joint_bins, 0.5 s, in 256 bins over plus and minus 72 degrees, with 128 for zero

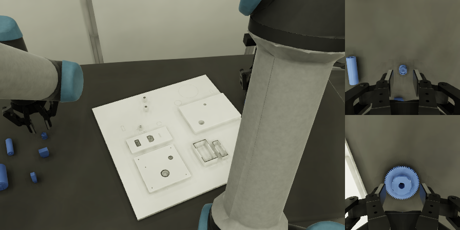R joints -206 -72 115 -133 -90 -25, 526 -354 50, 0 0 -100, -1 -100 0, 50. L joints -194 -76 121 -135 -90 -29, 501 261 52, 0 0 -100, 26 -97 0, 29. Camera -127 22 700, 68 -13 -72, -17 -98 1

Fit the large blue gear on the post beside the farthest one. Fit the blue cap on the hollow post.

128 131 129 124 128 128 151 128 132 130 122 128 128 88
